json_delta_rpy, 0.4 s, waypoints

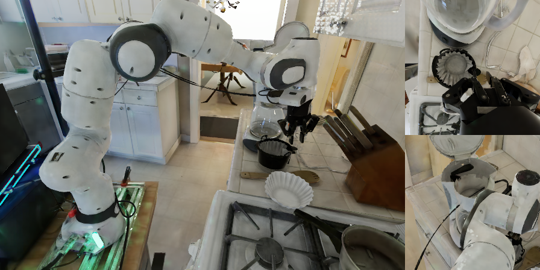R 687 165 122, 17 4 -98, 99 1 17, 34. Camera 330 -486 492, 1 88 -48, 100 -1 1

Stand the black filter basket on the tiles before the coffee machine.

{"arm": {"position": {"x": 2.9, "y": -7.9, "z": 66.0}, "rotation": {"roll": 0.5, "pitch": -0.1, "yaw": 0.2}}}
